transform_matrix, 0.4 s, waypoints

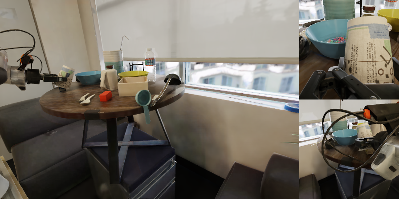R 431 243 63, 93 -29 -23, -30 -95 0, 76. Camera 70 -618 206, 74 58 -34, 60 -80 -5
matrix: 0.221 -0.303 0.927 0.431 -0.073 -0.953 -0.294 0.243 0.973 -0.003 -0.233 0.063; gripper: 0.076

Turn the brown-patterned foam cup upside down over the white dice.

matrix: 0.225 -0.321 0.920 0.416 -0.079 -0.947 -0.311 0.239 0.971 -0.003 -0.238 0.049
